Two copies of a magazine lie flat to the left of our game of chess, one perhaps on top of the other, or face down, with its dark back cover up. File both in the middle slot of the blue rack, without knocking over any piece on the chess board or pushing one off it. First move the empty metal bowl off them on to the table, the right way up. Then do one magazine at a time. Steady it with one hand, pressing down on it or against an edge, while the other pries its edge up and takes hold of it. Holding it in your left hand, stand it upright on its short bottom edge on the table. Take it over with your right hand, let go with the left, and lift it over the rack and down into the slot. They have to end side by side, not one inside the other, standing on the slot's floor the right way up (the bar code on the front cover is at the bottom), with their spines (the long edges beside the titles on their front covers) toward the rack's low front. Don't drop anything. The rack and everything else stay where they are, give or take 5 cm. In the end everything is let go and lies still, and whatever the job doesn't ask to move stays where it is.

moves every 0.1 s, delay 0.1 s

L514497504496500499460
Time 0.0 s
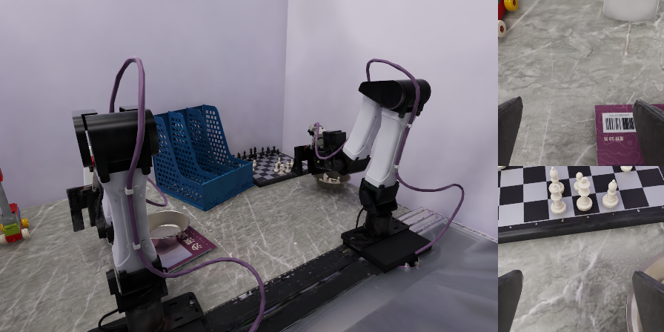C522 R545607507462526589592502539087 L397602422433518572574509567087

L528495508491499497460
L539491512488498496467
L526488509490495497493
L521494504487491496500
L523502500484490495500
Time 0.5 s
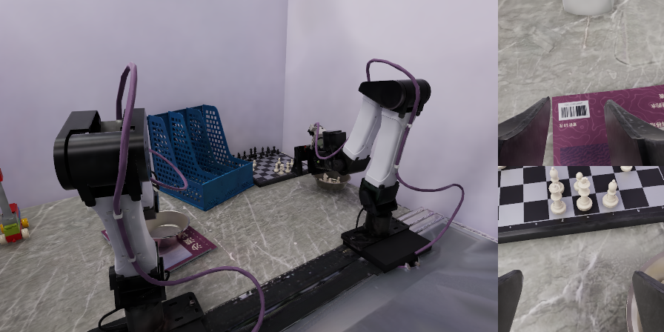C522 R545607507462526589592502539087 L410599428438525574578512561043

L531500502482491495500
L524494502488492497500
L522497500487491497500
L524504498485490497500
L532504502483491497500
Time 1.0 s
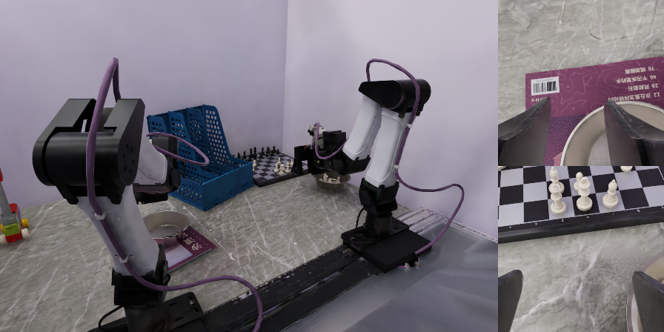C522 R545607507462526589592502539087 L423599432438540567577518561043

L525500502488492498500
L523502500488491498500
L523505498487491499500
L529505503486492499500
L526502503489494499500
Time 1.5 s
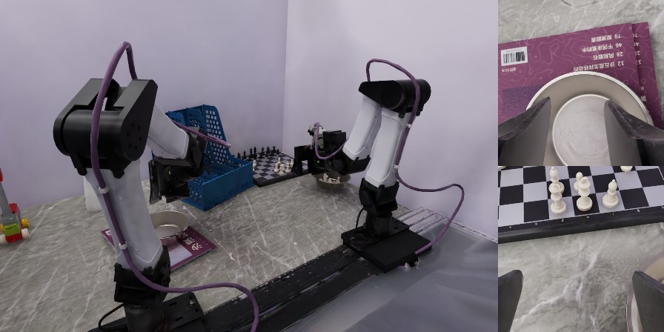C522 R545607507462526589592502539087 L436601436439555557577525559043

L519501499490493500500
L513500497492493500500
L513499499492493501500
L512499500493495501500
L510498499494496501500
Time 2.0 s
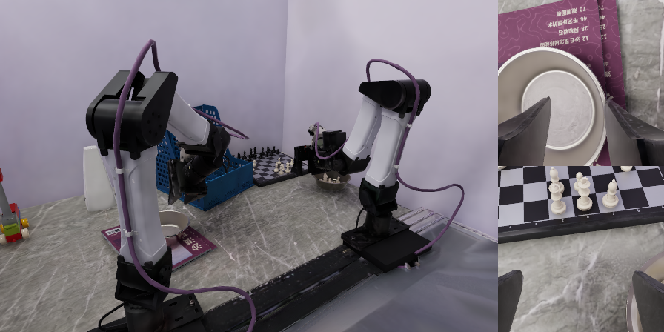C522 R545607507462526589592502539087 L447604439440563548576529558043

L507497499496496501500
L506496499497496501500
L507496500497497501500
L507497501497498501500
L507497501496498501500
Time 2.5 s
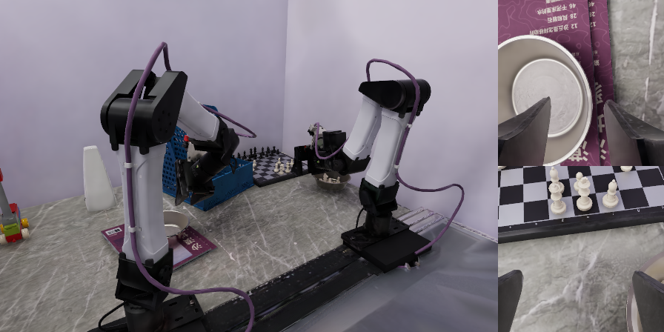C522 R545607507462526589592502539087 L450605439439566544575531558043

L505496501497498501500
L503496501
L500495499
L499495499
L499495500
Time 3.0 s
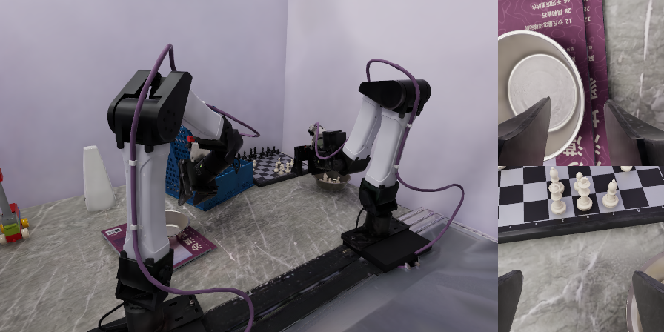C522 R545607507462526589592502539087 L452605440439567542575533558043

L500495501
L500495501
L499497501
L499499499
hold
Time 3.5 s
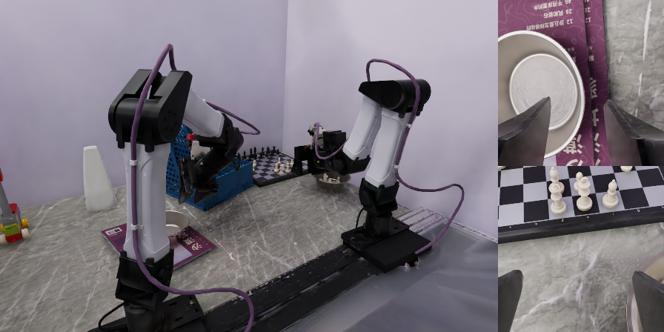C522 R545607507462526589592502539087 L452604440438567541574533558043

hold
hold
hold
hold
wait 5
L497514500
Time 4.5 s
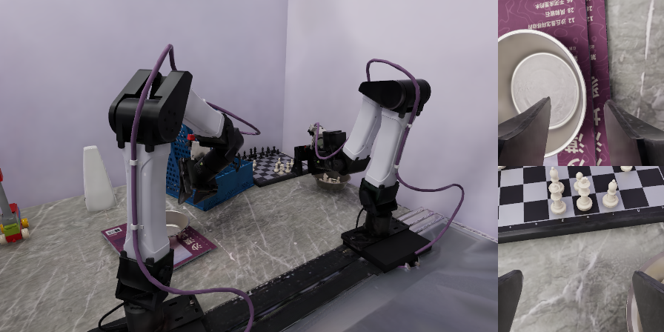C522 R545607507462526589592502539087 L452604440438567540574533558043

L494529498
L494532497
L492538493
L491536495
L492526498501501499460
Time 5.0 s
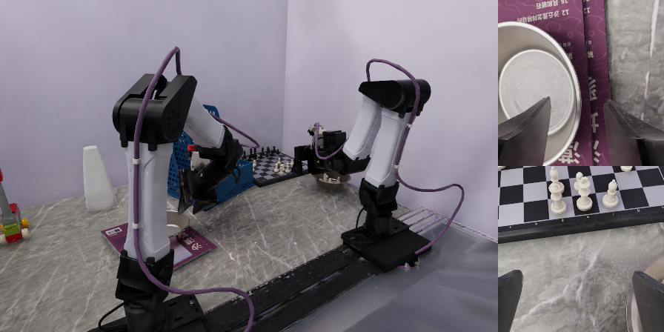C522 R545608507462526589592502539087 L451612438438567540574534558043

L493517499501500499460
L496508501501500499472
L498505501
L497506499
L497506499
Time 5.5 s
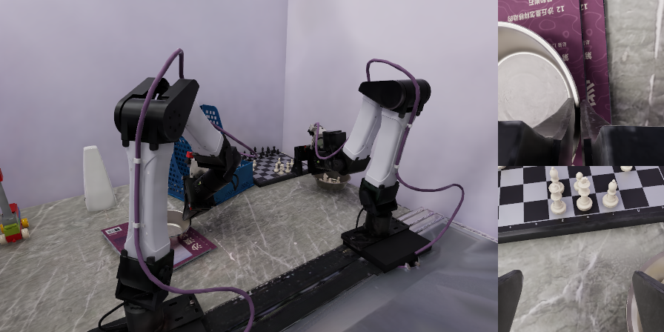C522 R545608507462526589592502539087 L450616438437566541574534558006

L485488497
L473470495
L460471493500500499496
L455475492
L456488490498505499496
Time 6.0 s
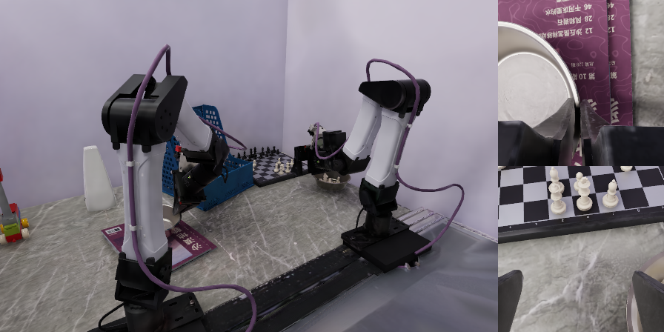C522 R545608507462526589592502539087 L442611438436565541572532561006

L470497493497506499496
L472499497498507498496
L471496501500507498496
L463494501501507498496
L470493502502506498496
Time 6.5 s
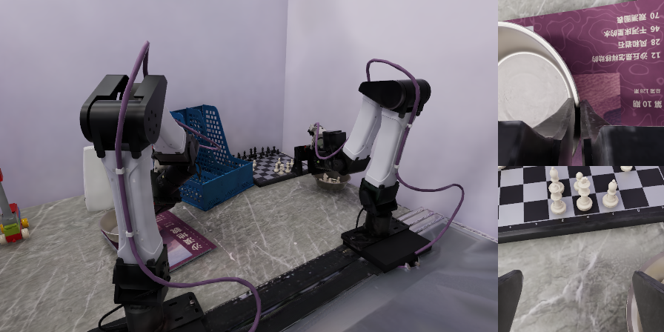C522 R545608507462526589592502539087 L426611433436567538572535560006

L471493504502507498496
L471494505503508498496
L463494503503507498496
L471494502503506499496
L472492506504508499496
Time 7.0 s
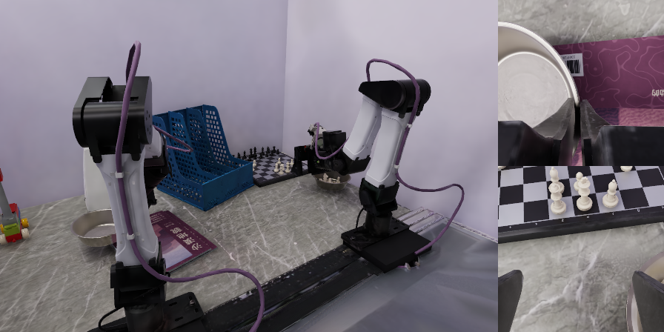C522 R545608507462526589592502539087 L410611430437568536572535559006

L471491507504509499496
L463492506504508499496
L468492505504506500496
L471495508504508500496
L470499510504509500496
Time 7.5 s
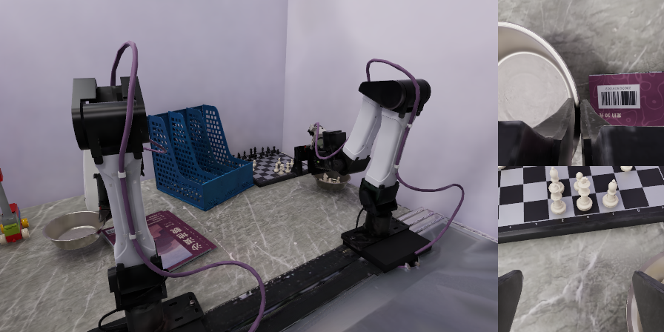C522 R545608507462526589592502539087 L397611428437569537573535559006

L469501509504508499496
L470507509504507500496
L478508513505508500496
L482508517506508501496
L488504515506507501496
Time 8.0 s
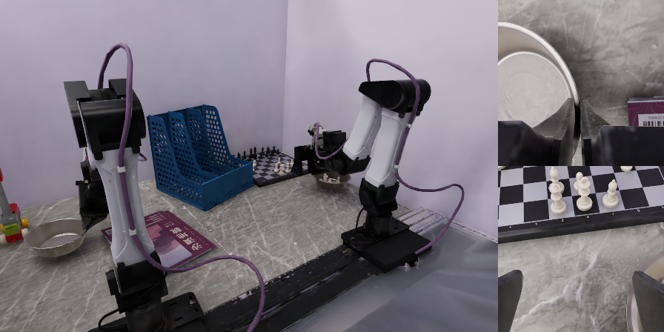C522 R545608507462526589592502539087 L386616426439570537575534557006

L492503514506506501496
L495503513506506501496
L496505511505505501496
L496507508504504500496
L496506508504504500496
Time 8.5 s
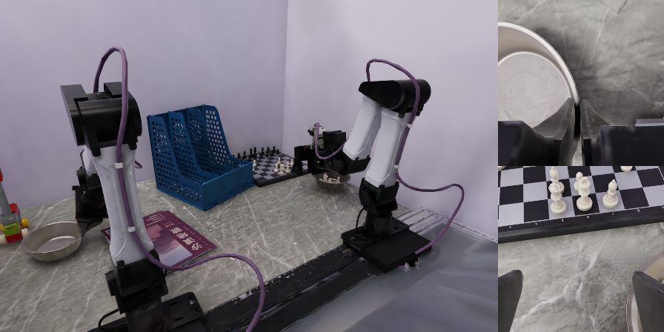C522 R545608507462526589592502539087 L383619427440570540576534555006

L496505508505504500496
L497507507504504500496
L498508506503504499496
L501509504502504498496
L502509502501504497496
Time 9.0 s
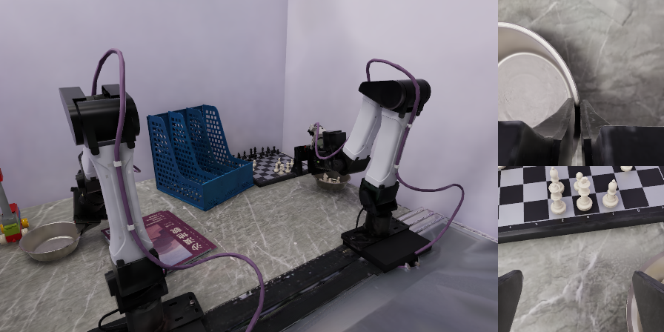C522 R545608507462526589592502539087 L380620429438567542575535556006

L504508501501503497496
L504509501501503497496
L505509500501503497496
L505509501501503496496
L505508500500503496496
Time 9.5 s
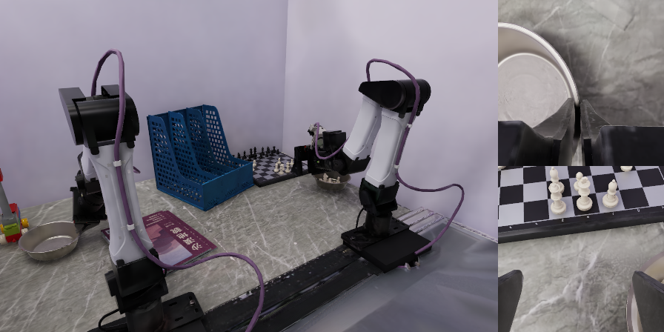C522 R545608507462526589592502539087 L380620429438566543575535556006

L506509500500502496496
L506509500500502496496
R488501490499495498463 L505509500500502496526
R477501480498491495463 L505509500500502496526
R466502471497487493473 L505508499500502496522
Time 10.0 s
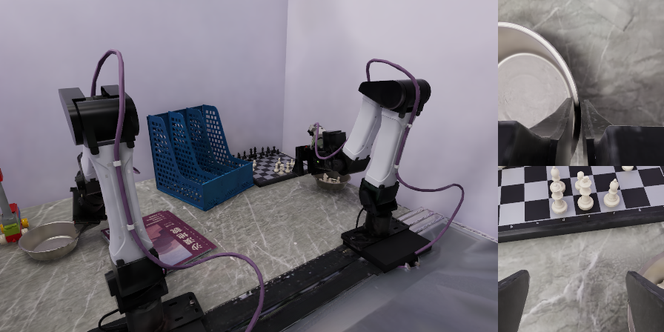C522 R543608506460527588591502541064 L380621429439567543576534555018

R475500477498490494500 L503500501
R479504477497491492500 L505480505
R480508476496492491500 L508467507
R473507472496489490500 L512454509502500500500
R478502478497491492500 L508455511503500501500
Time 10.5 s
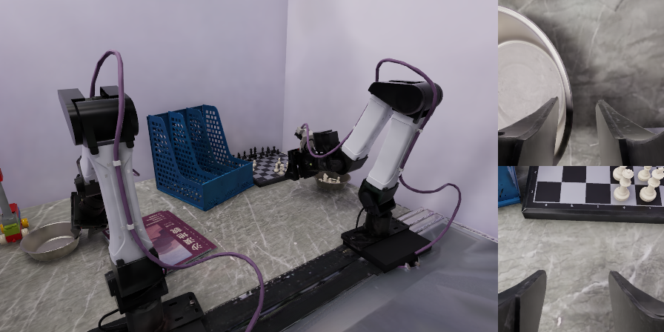C522 R531608495447532578582498556050 L383622427443570542578532553030

R479500481498492492500 L507460510506500498506
R476497483498492492500 L507470502506499494506
R467494479499489492500 L511476497506499490505
R473493485500491494500 L507477499506499492500
R475494485500492494500 L505477498508499491500
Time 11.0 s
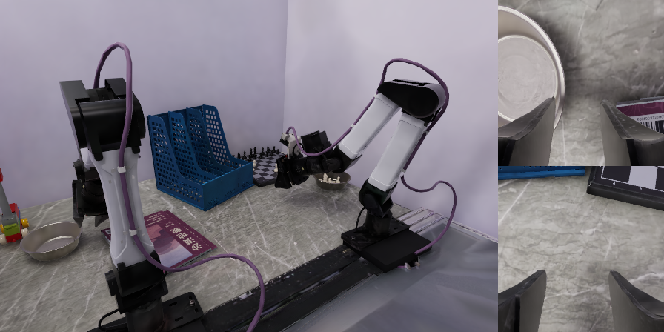C522 R521611483438542567571493570050 L387614428448573545581524554036

R474495483499492494500 L506478498510499490500
R467493478499490493500 L508479496511499488500
R471493483500491495500 L506479499509499491500
R474497484499492493500 L509483497509500490500
R474500482498492492500 L512487495508501488500
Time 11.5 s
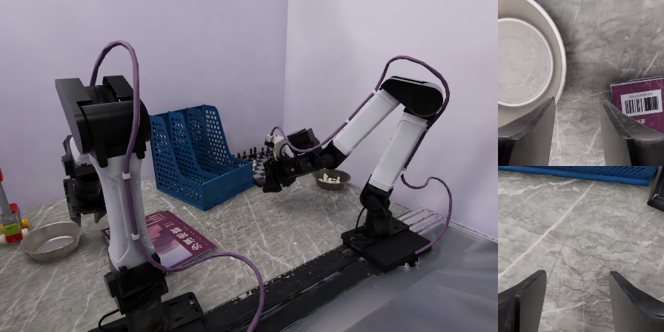C522 R510610474431547556559491580050 L389611425457575551582508557036

R467499477498489491500 L513487492509501486500
R472496482499491494500 L511487493508500489500
R474497482499491494500 L514490493508501488500
R473499480499491493500 L516493492508501487500
R465498475498488492500 L517494489508501485500
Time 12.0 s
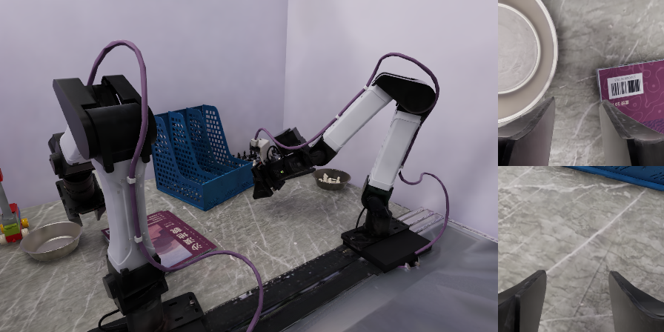C522 R501611465429555545547489588050 L392608422467575557581491558036

R470497480499490494500 L514493492507501488500
R472497481499490494500 L515492493507502488500
R472499478498489493500 L517493493508502487500
R464498471497486492500 L518495489509502485500
R470497475498488494500 L515494491507502488500
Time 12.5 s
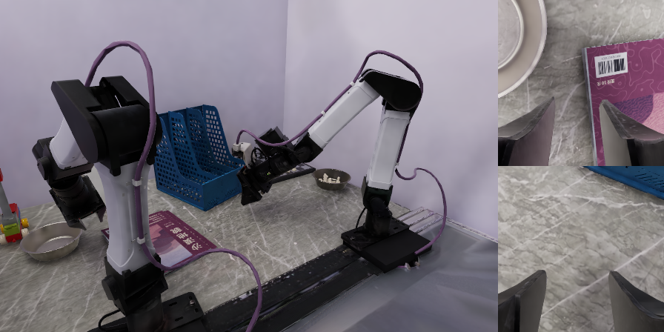C522 R490612456429562534534488593050 L395608418478574563578474558036

R471498475497488494500 L516494493508503487500
R473500475497487493500 L517494494508503487500
R465500470497485492500 L518495491509502485500
R471498474498487494500 L516495493507502488500
R473499473497487493500 L517495493508503487500
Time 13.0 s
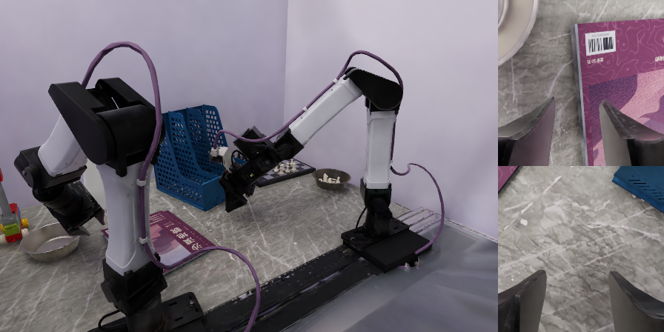C522 R478612446430568520518489598050 L399609414489572569571457556036

R473499473497487492500 L518494493509503487500
R466500469497485492500 L519496490510503485500
R473500473497487494500 L518498492508503487500
R476501472497487493500 L518498494508504487500
R476501472497486492500 L519499494509504486500
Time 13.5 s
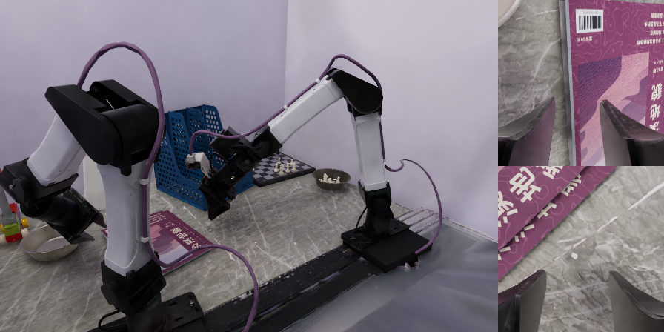C522 R467613436433573508502491600050 L402609410498566575563442552036

R466499468496484491500 L520502490509504484500
R474499472497487493500 L518502492507504487500
R478503470497486492500 L519501492509505486500
R481506471497486491500 L520500491510505485500
R476505471496486491500 L521501489511504484500
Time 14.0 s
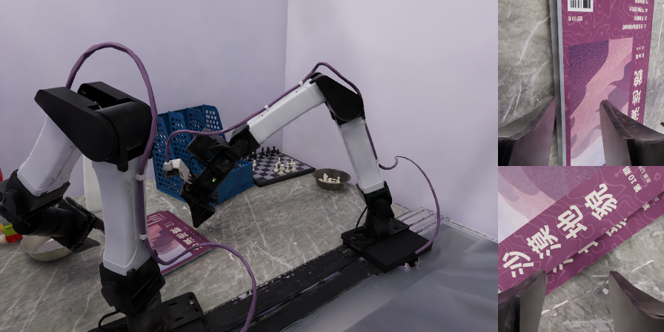C522 R456613426439579495486495599050 L406610407509558581552428546036

R479511474497487493500 L523503488511504483500
R489515478497490493500 L523501491512504484500
R495516483498492494500 L521500492511504485500
R496514488498494496500 L517502497510504489500
R496511492499496498500 L513502501508504493500
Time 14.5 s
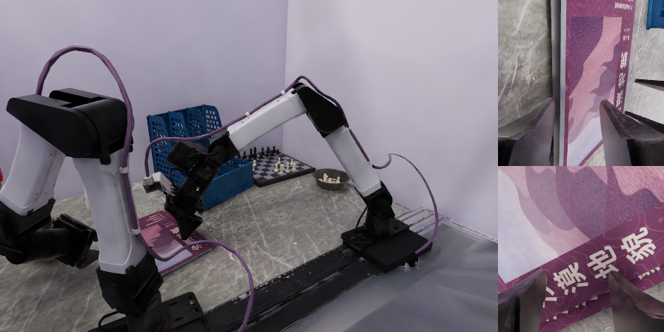C522 R450619420445583487476499597050 L410614402517550585539417540036

R497508494499497500500 L510502504506504496500
R496506495 L507502504505503498500
R495507495499497501500 L505502505505502499500
R496510495 L505503505505502499500
R498513495 L504504506505502499500
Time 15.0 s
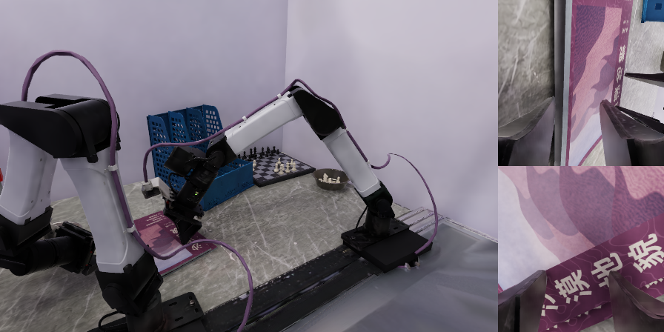C522 R449622419446583486474500597050 L412617402521546586534414538036

R498511495 L503501506504502499500
R499508495 L503498505504502499500
R500506496 L503495504504502499500
R500506496 L504494504504502499500
R501507496 L505494504504502499500
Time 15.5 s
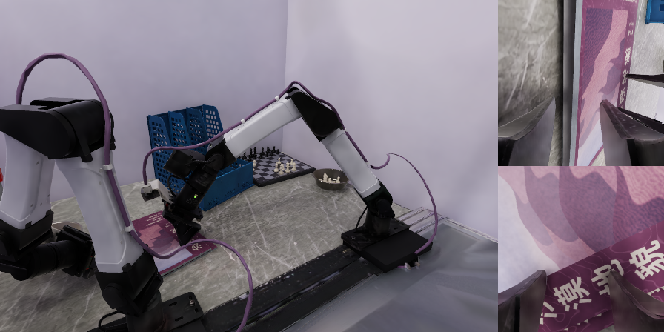C522 R449623419446583486474500597050 L411619402521546587534414537036

R501507496 L505494504504502499500
R501506496 L504495503503502499500
R502506496 L504496502
R502506497 L502498501
R503506497
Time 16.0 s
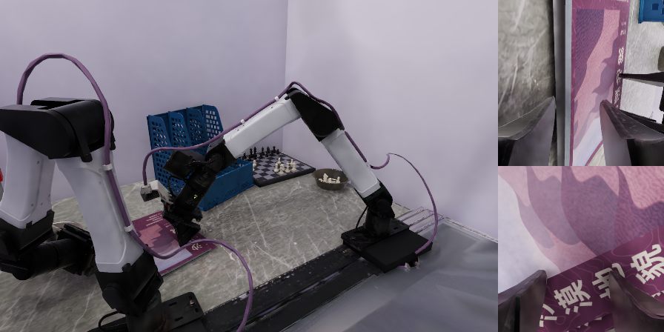C522 R448623419445582485473500596050 L412618403522543588534413534036

R503505497
R503505498
R503505498 L507503498
R503505498 L514506497
R503505498 L520506496
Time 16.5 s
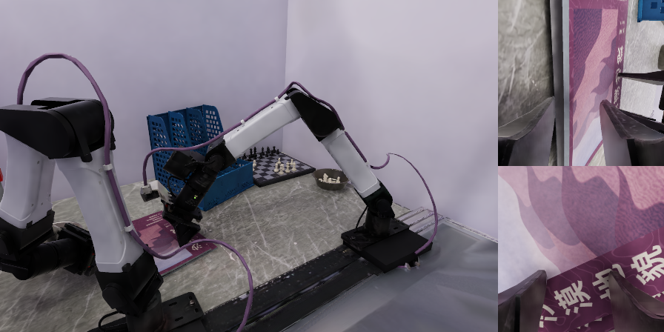C522 R448623419445582485473500596050 L413618403523542588535412533036

R503505498 L521504497
R503505498 L517499498501499503500
R503505498 L514497500501498504500
R503505498 L516495499501498503500
R503504498 L518494499
